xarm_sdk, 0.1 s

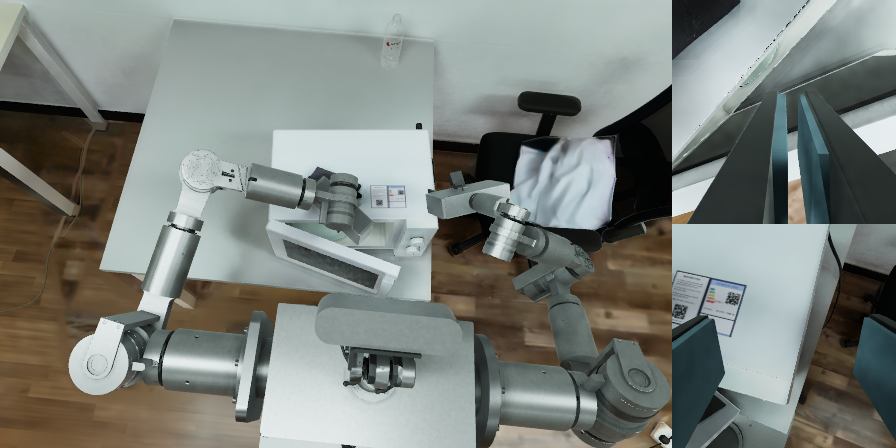R 444 -174 117, 51 23 -83, 35 -94 -5, 62. L 362 68 51, 9 1 -100, -63 -78 -7, 5. Camera -37 54 1063, 37 2 -93, 10 -100 2
right.set_servo_cartesian([443.6, -174.0, 117.0, -176.7, -33.9, 18.8])
right.set_gripper_position(639)
left.set_servo_cartesian([362.4, 67.6, 50.7, -176.1, -3.6, -39.1])
left.set_gripper_position(49)

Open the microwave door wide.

right.set_servo_cartesian([476.0, -190.8, 125.9, -175.2, -43.3, 20.0])
right.set_gripper_position(716)
left.set_servo_cartesian([357.8, 61.7, 49.4, -176.7, -3.7, -39.6])
left.set_gripper_position(29)
